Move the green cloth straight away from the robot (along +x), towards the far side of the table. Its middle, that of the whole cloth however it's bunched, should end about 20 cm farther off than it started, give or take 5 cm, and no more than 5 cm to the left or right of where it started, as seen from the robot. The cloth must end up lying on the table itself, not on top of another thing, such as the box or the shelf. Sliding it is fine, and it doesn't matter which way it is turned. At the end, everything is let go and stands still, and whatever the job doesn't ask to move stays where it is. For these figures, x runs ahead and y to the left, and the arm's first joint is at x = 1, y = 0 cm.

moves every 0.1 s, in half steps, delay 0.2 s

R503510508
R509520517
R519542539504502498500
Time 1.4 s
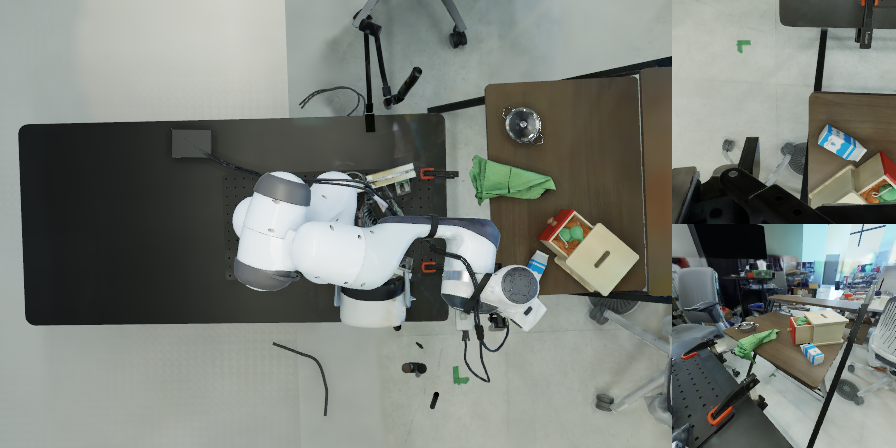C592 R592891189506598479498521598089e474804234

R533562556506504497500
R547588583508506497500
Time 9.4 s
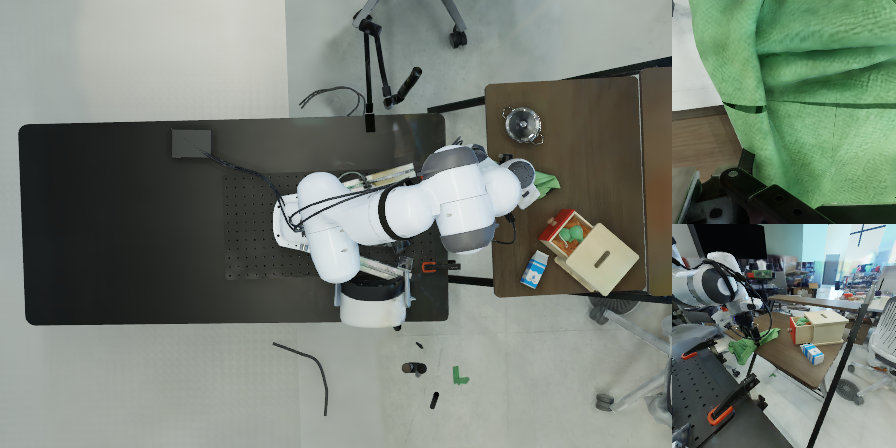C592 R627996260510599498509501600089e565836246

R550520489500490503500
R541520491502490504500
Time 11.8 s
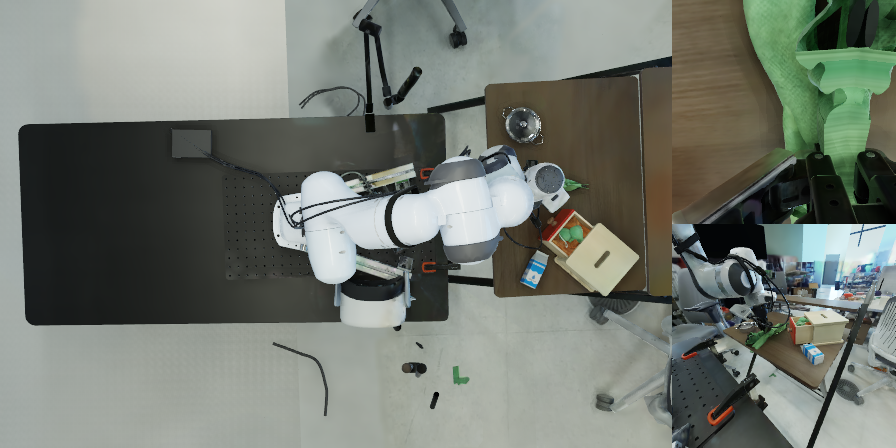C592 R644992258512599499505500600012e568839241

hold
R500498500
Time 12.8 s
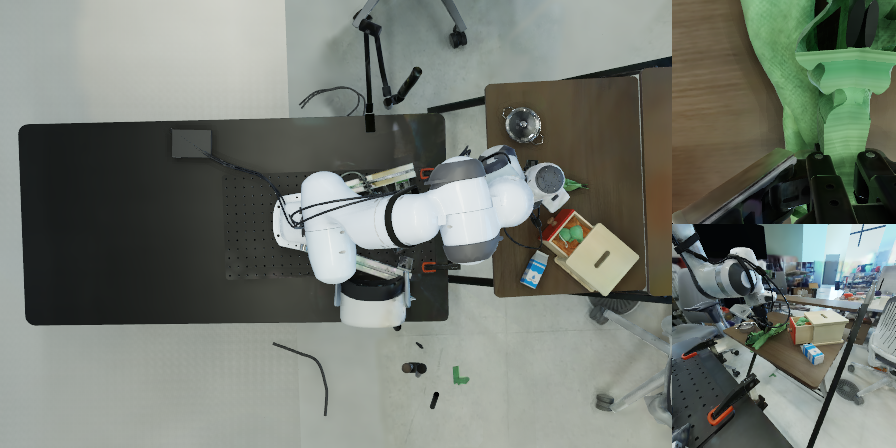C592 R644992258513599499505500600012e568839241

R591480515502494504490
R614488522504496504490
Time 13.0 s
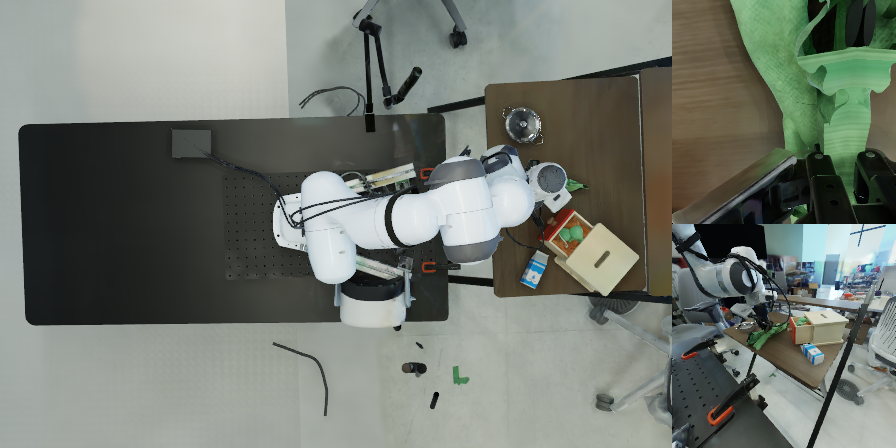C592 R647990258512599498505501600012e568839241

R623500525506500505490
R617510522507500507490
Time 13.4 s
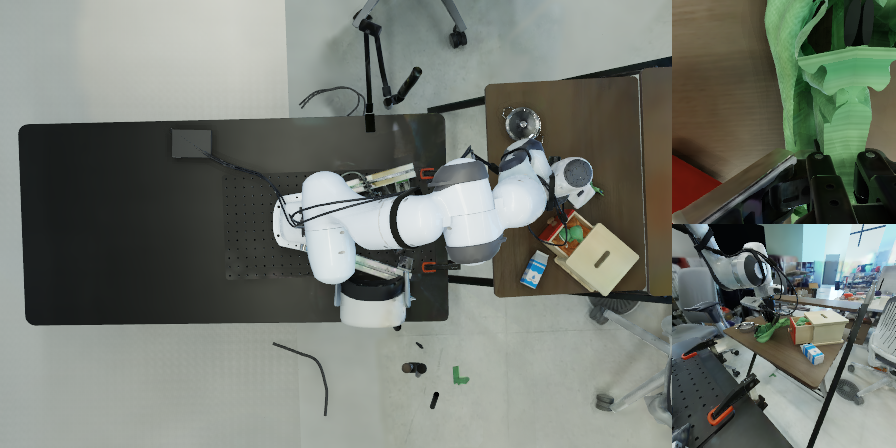C592 R660987260511599497505502600012e570844241

R564528512507494504490
R542524511509494502490
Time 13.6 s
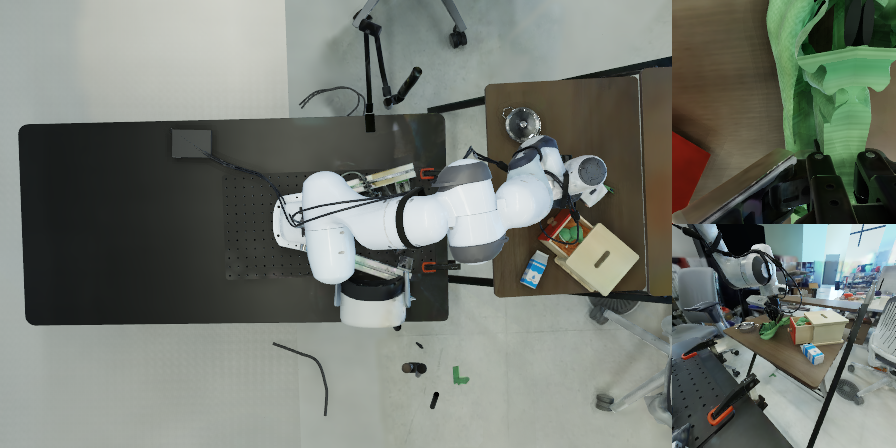C592 R668988261509600498505502600012e573850241

R525516511509496502490
R513508509509496502490
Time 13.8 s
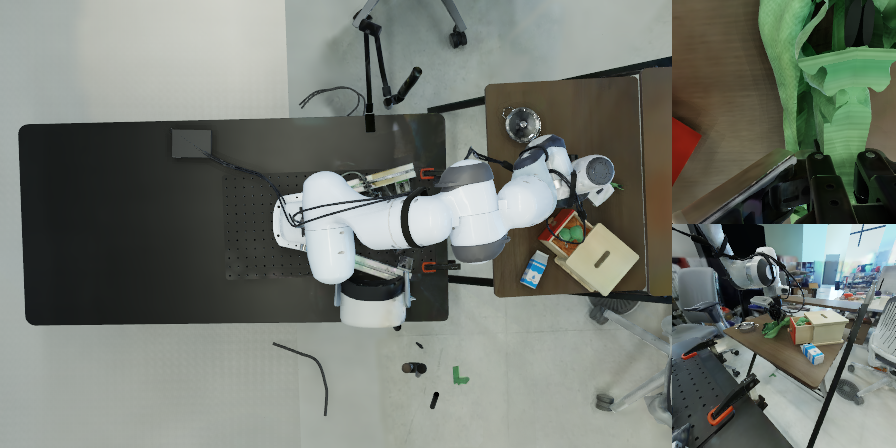C592 R671990261509600498504502600012e575853240

R508506510509498502490
R505506507506498503490
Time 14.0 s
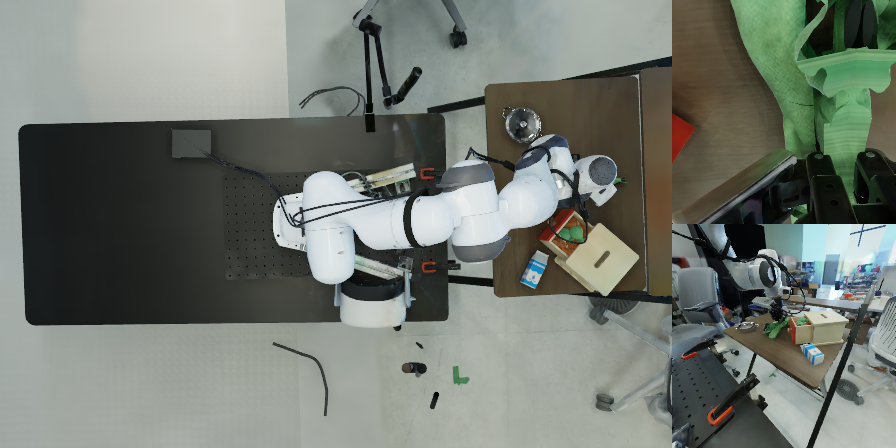C592 R673990261509600498504502600012e575855240

R503504508506498503490
R502504507506496503490
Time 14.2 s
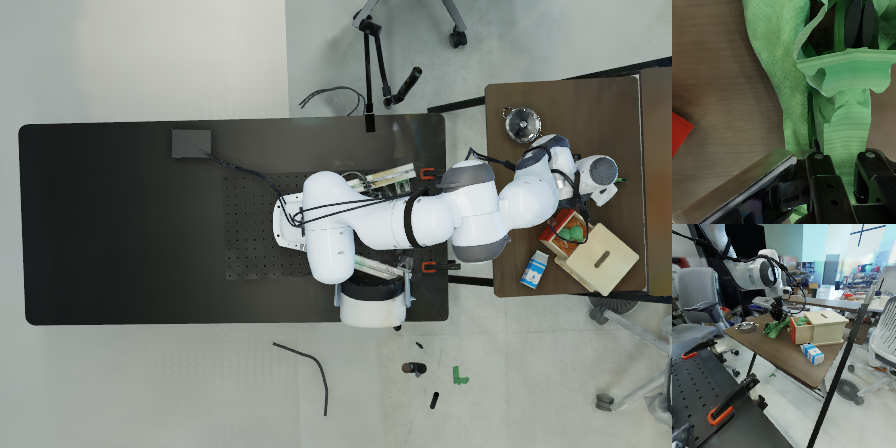C592 R673990262509600499504501600012e576855240

R500504506
R500504503
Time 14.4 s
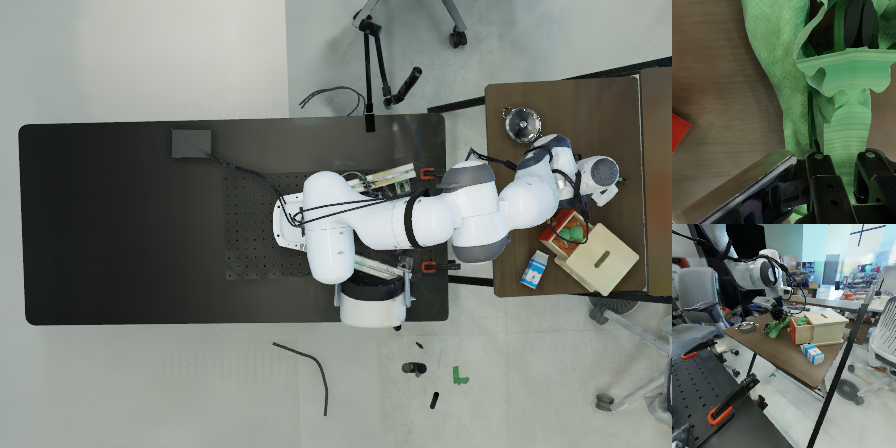C592 R673990262509600500503500600012e576855240

hold
hold
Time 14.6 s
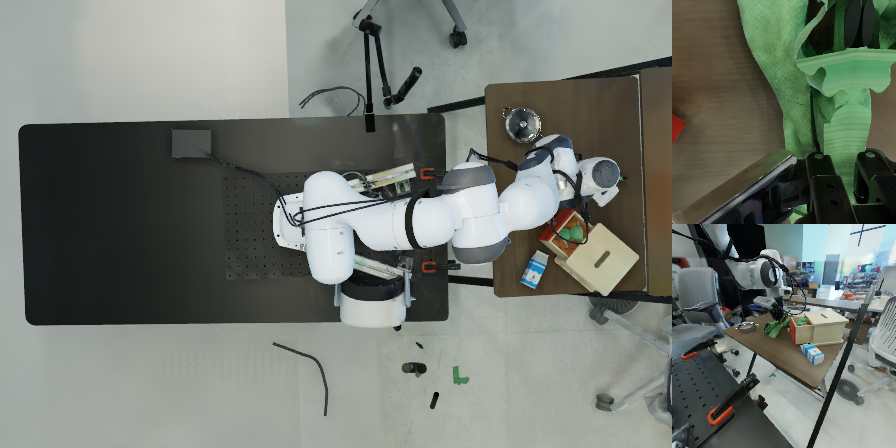C592 R673990262508600501503499600012e576856239

hold
hold
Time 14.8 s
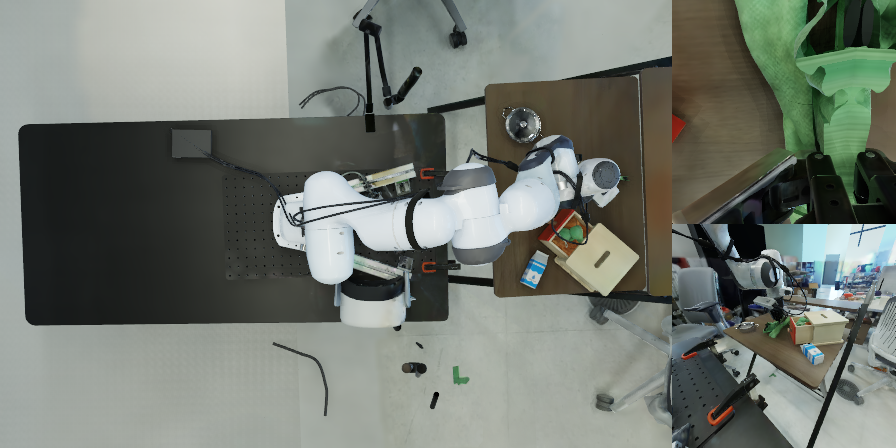C592 R673991262508600502502498600012e576856239

R501496499
R501494499
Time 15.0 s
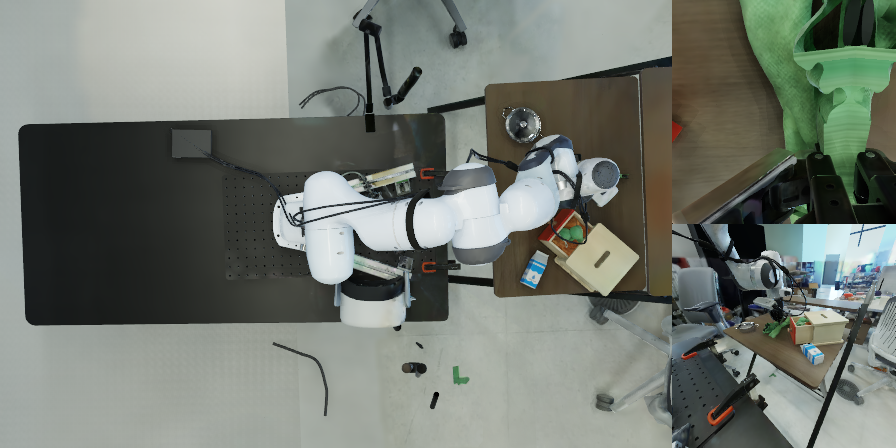C592 R673992263508600502502498600012e576857239

R501494499
R501494499
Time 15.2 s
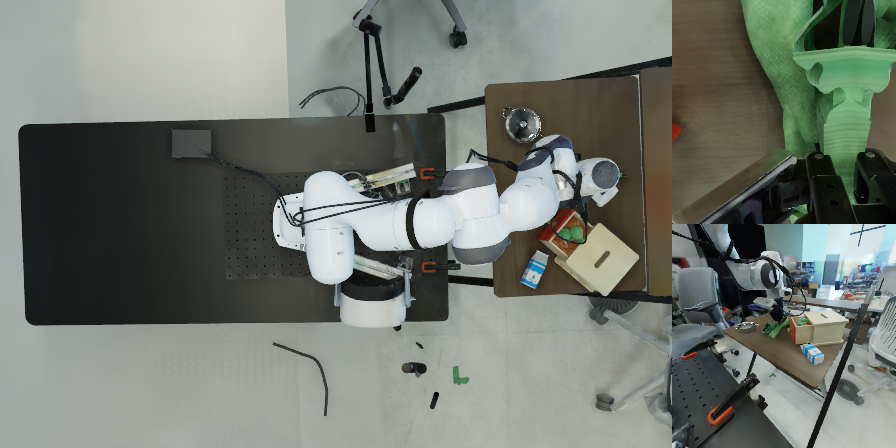C592 R673992263508600502502498600012e576857239

R501494499
R500494497
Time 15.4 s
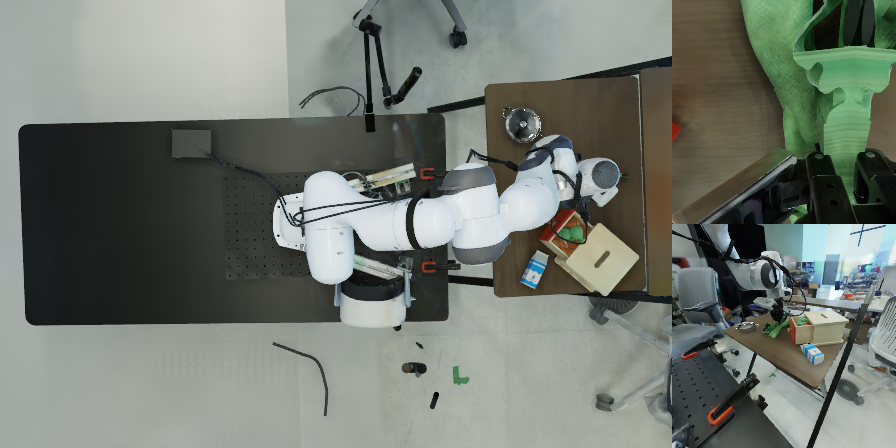C592 R673992263508600502502498600012e576857239

R500496497
R499496499
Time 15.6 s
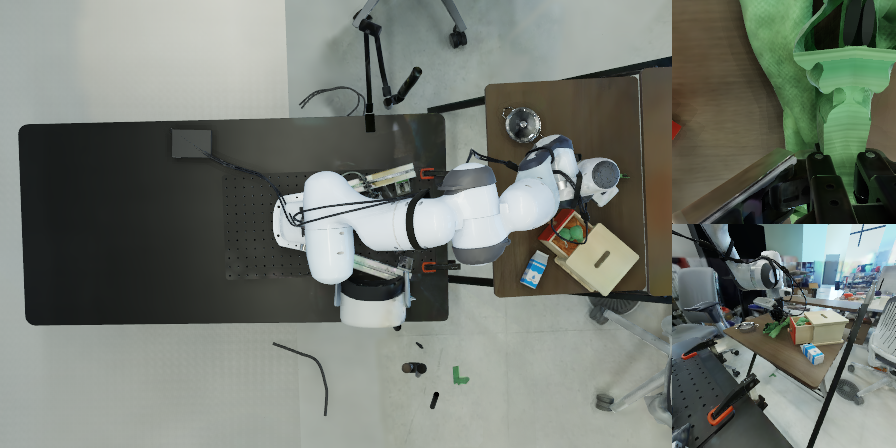C592 R673991263508600502502498600012e576857239

R499496499
R499496499
R499496499
R499496499
R499496499
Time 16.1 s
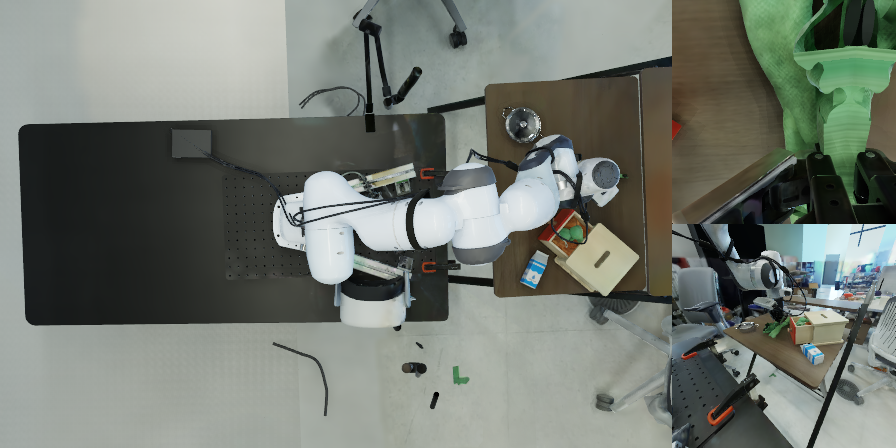C592 R673991263508600502502498600012e576857239

R497494497499502499538
R497492497499502499538
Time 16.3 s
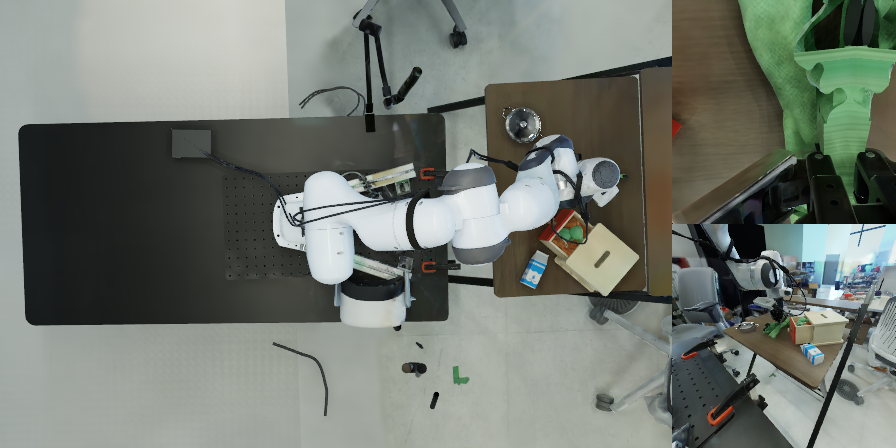C592 R673991263508600502502498600012e576857239

R496490496500502500537
R494490497500502500527
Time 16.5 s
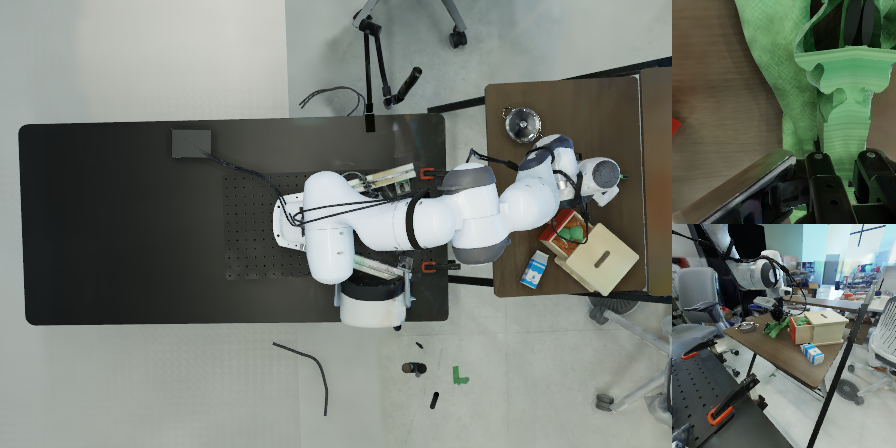C592 R674991263508600502502498600023e576856239

R493482496499502501517
R491474498499502501507
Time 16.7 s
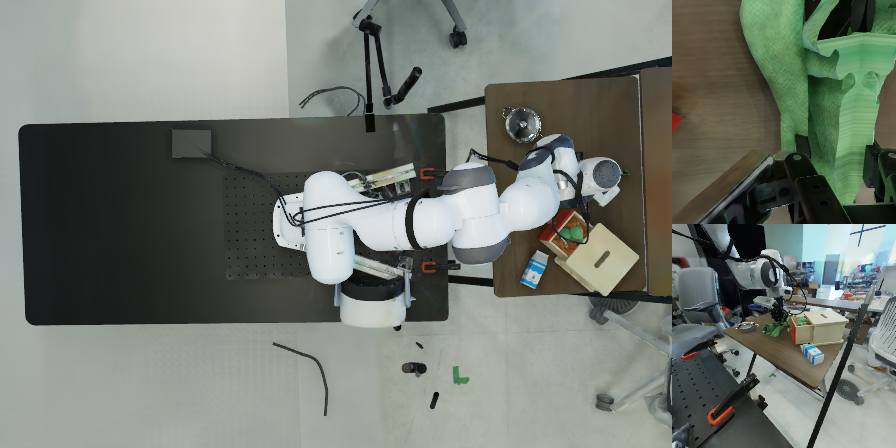C592 R674990263509600502502498600042e576856239

R489450501
R486426501
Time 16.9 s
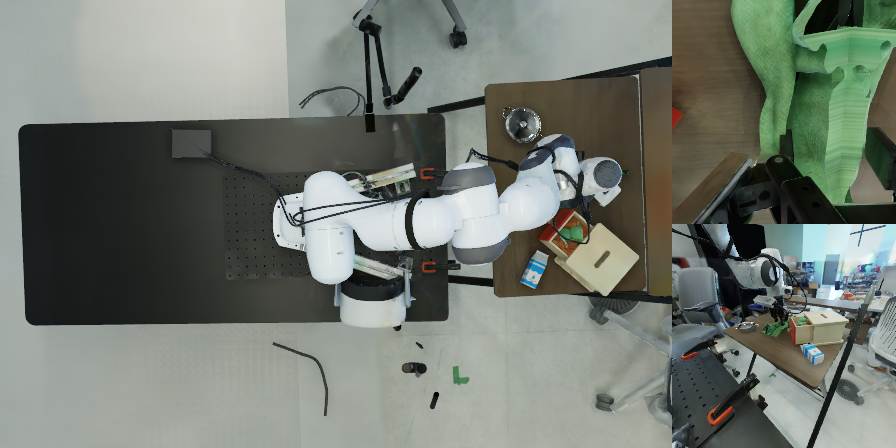C592 R675989263509600502502498600050e576855239

R480398504
R473378506
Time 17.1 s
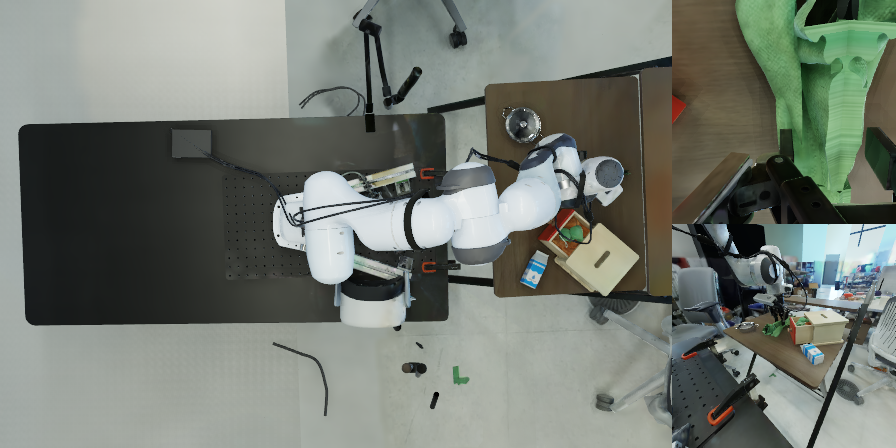C592 R675985263509600501502499600050e575853239

R455366511500502503539
R438364515502502504539
